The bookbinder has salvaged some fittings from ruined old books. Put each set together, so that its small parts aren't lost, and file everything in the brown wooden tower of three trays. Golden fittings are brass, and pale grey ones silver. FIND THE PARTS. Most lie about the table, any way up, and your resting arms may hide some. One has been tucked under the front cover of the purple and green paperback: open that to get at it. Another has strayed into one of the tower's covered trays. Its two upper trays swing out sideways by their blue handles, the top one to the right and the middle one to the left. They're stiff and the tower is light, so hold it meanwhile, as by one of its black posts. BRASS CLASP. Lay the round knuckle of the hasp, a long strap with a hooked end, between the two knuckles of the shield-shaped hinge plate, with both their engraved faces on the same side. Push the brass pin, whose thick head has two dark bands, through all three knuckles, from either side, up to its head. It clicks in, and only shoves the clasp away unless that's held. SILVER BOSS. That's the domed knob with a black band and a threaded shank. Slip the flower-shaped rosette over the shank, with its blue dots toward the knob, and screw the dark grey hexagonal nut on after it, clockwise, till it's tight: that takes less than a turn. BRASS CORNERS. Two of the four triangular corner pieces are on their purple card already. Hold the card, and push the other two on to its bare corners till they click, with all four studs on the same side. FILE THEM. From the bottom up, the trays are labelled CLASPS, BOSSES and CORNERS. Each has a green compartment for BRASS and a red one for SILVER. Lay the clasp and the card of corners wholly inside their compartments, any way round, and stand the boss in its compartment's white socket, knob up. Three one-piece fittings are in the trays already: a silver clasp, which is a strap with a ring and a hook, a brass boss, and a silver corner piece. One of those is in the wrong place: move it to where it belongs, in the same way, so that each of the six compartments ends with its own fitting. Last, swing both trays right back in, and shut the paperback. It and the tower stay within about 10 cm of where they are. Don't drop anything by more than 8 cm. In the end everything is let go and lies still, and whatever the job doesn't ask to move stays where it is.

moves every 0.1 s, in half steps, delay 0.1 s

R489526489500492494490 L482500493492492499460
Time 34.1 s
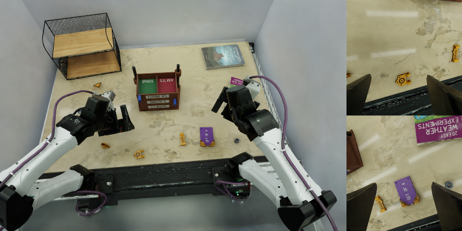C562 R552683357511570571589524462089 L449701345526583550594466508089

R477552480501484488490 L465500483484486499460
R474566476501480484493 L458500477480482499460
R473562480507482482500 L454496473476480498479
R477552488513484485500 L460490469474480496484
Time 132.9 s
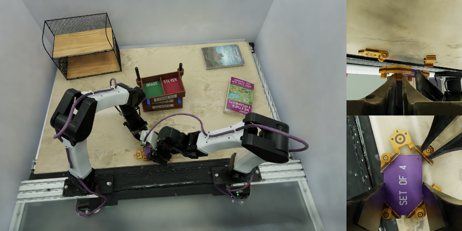C562 R473721318428568513520502598060 L468724333522586454583508555011

R491488515506504506490 L482494523494496500490
R491490513506504504490 L482496525494496500490
R493492514506504504490 L482498529496496500490
R495494512506504502490 L482500533
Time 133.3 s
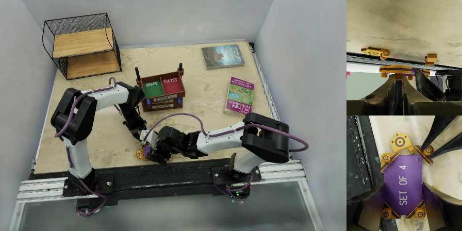C562 R472720319426566514520501598060 L467723333522585452584509554011

R497496510 L480502533
R499496508 L482504529
R500498504 L482504525
R504504498 L484504523
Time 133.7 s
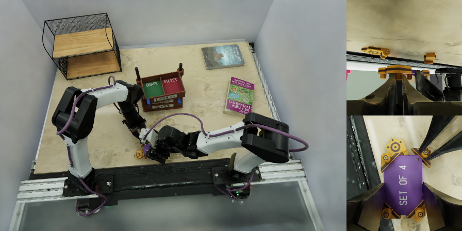C562 R471718321424563518522498597060 L468722334525583450583507555011

R511510493496498494490 L476512526504498506490
R511510493496498494490 L476512526504498506490
R509510493496498494490 L476512526503498508490
R509510493496498494490 L476512524505498508490
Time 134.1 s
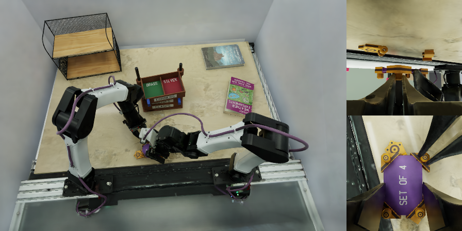C562 R471718321424563519522498597060 L468722334526582449583508555011

R509510493496498494490 L476512522507500509490
R509510491494496494490 L479512518509500509490
R509510491494496494490 L483512515509502509490
R509510489494496494490 L487510513508502507490
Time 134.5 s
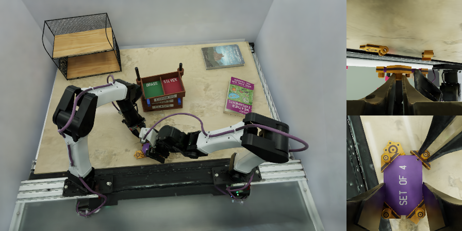C562 R471718322425563519523497597060 L467722336526582449582509556011

R507508488494496496490 L491508511508502505490
R503506486494496498490 L497506512506500502490
R501504486494494498490 L503504510
R501504486494494498490 L509500509
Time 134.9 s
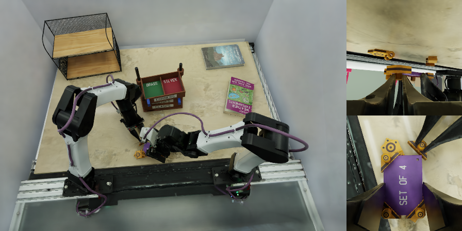C562 R471718323426564520524497597060 L464724336520584450583512554011

R505508486496496498490 L511498509502498494490
R507510486496496496490 L512496507502498494490
R507510488 L512496505502498494490
R507510490 L510496503
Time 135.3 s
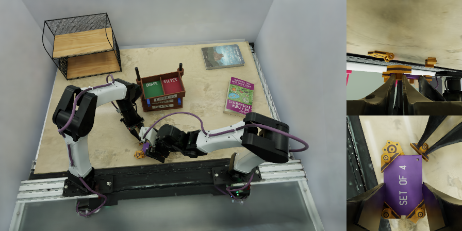C562 R471718322426564519523498597060 L464724337521585452583511554011

R507508492 L508496501
R504506494 L506496500
R504504496 L504496498
R504506498 L502496498
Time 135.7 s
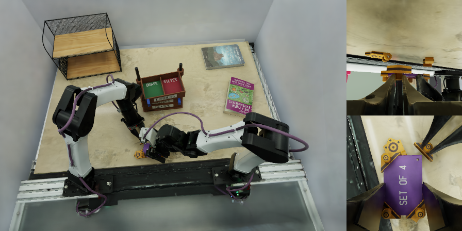C562 R471718322426565518522498598060 L465724337523585452583509555011

R504504498
R504504498
R504504498
R504504498
R504504498
R502504498
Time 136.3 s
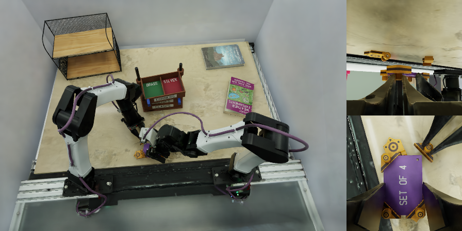C562 R472719321426565518522498598060 L465724337523585452583509555011

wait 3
L502498496498498494490
L506496494499496490490
L506496494499496490490
L502498494499498492490
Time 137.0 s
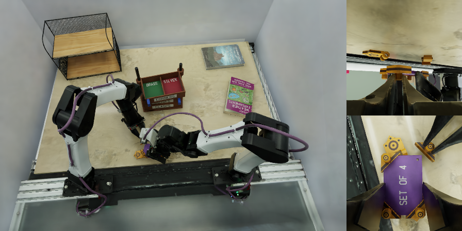C562 R472719321426565518522498598060 L466723337526584451583507556011

L500498494
L498498494
L498498494
L496498494
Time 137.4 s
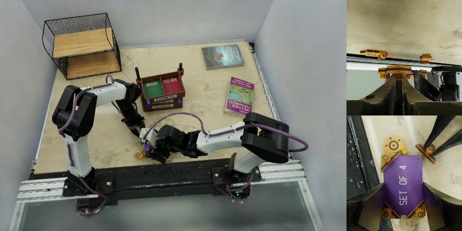C562 R472719321426565518522498598060 L466723337527583451582506557011

L496498494
hold
hold
hold
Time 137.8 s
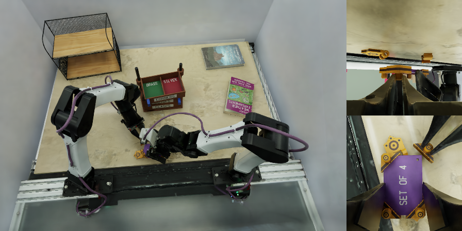C562 R472719321426565518522498598060 L466723336528583451582506557011

hold
hold
L504502494500502500490
L509500491500506500490
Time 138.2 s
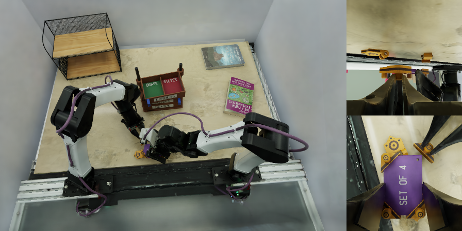C562 R472719321426565518522498598060 L466723336528583452583505556011

L509500491
L506500494
L506500494
L506500496
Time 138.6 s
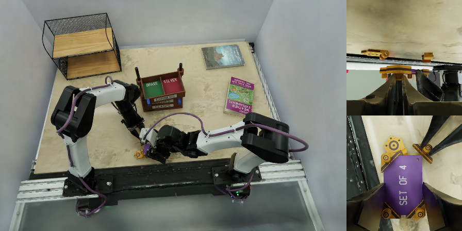C562 R472719321426565518522498598060 L466723336528583451583505556011

R498496506502502502490 L511498485498498500490
R493492510502502504490 L518496471498496500491
R491488513504504506490 L521494463496496500490
R489484517505504508490 L523492466494496500491
R489484517505506508490 L521494482494494500490
R487482519507506509490 L522492478492496497491
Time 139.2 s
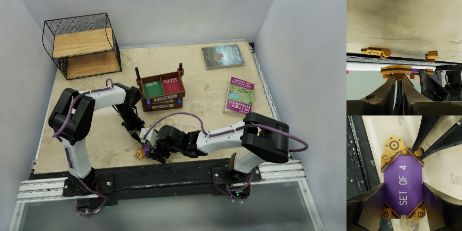C562 R472719321426565517522499598060 L467723332527583452583505556011

R484478523507506511490 L522490474490496497491
R484478523507506511490 L522488476490498497490
R482476525507506511490 L520488477490498497490
R485480517505504508490 L517488481492498497490
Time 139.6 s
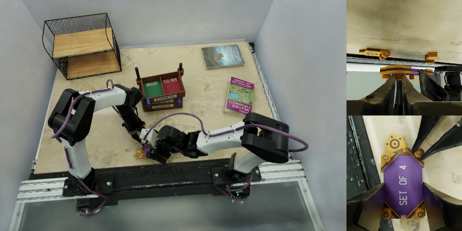C562 R472719321427566517521499598060 L468724332528584453583505556011

R487484513506504506490 L513490485492498497491
R491488509504502506490 L511492489494498500490
R493492508502502504490 L509494493
R498496506500502502490 L508496497498498500490
R498496504 L508496497
R498496504 L508496497
R498496506 L508496497
R498496506 L508496497
R498496506 L508496497
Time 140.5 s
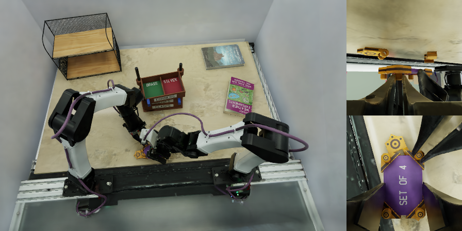C562 R472719320426566517521499598060 L468723332528584453583505556011

R498496506 L506496496
R498496506 L506496498
R498496504 L504496498
R498496504 L502496498
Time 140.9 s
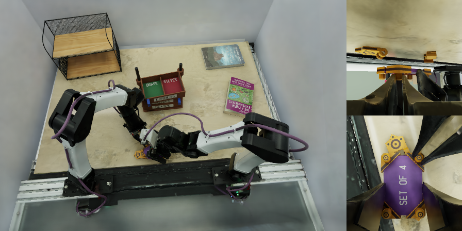C562 R472719320426566516521499598060 L469723331528584453582505557011

R498496502 L502496498
R498496504 L502496498
R498496502 L502496498
R498496502 L502496498
R498496502 L502496500
R498496502 L502496500
R498496502
R498496502
R498496502
R498498502 L500496500
R498498502 L498498502
R498496504 L498498502500500500515
R498496504 L498498502500500500515
R498498502 L498498502500500500513
L493504508
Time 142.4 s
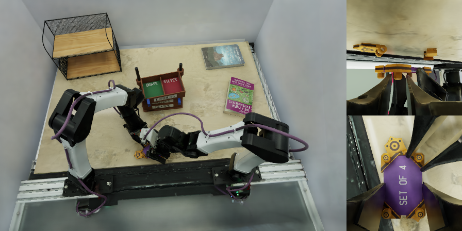C562 R471718321425564518522498597060 L470722330530582450582504557024

R502504494 L489510511506500506500
R504506494 L489510513506500506500
R504506494 L487512511506502506500
R504504496 L477488508506502506500
